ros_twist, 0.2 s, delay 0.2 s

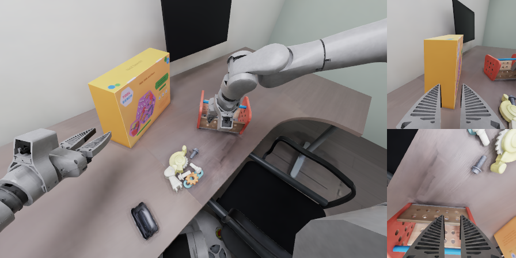R 510 -218 139, 41 -9 -91, 21 98 0, 36. L 417 211 216, 87 -34 -35, -37 -93 0, 46. Base. Head -12 48. Camera 48 11 625, 65 -19 -74, -19 -98 9

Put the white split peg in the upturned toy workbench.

right_twist: {linear: {x: -0.207, y: 0.125, z: -0.082}, angular: {x: 0.00, y: -0.02, z: 1.02}}
right_gripper: {position: 0.036}
left_twist: {linear: {x: 0.000, y: 0.000, z: 0.000}, angular: {x: 0.00, y: 0.00, z: 0.00}}
left_gripper: {position: 0.048}
cmd_vel: {linear: {x: 0.000, y: 0.000}, angular: {z: 0.00}}
head: {pan: 0.00, tilt: 0.00}
